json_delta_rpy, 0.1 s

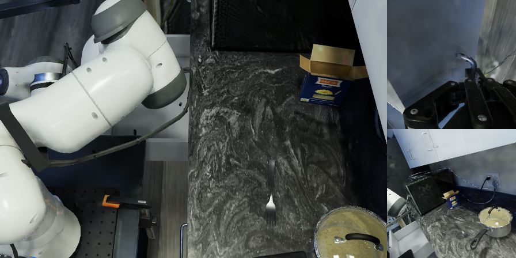R 21 503 -123, 50 40 -76, -84 2 -54, 9. Camera 320 -312 981, 0 54 -84, 100 -1 0

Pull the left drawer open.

{"arm": {"grip": 0.00}}
